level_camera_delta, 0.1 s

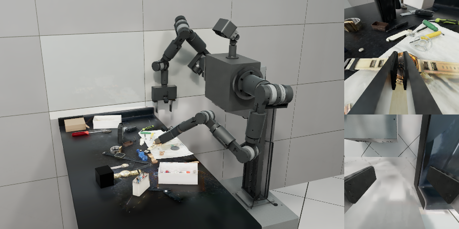R -54 772 2200, -3 100 -1, -93 -3 -36, 86. L -76 784 1746, -71 57 40, 49 0 87, 7. Camera 811, 0 34 94, 100 0 0

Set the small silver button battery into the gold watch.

R500500500 L501500500500500500506
